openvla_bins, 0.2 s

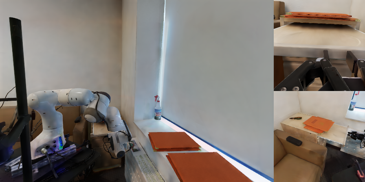R -247 464 1204, -34 -11 93, 94 -2 34, 34. Camera 546, 3 -99 -11

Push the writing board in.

128 128 128 128 128 128 101
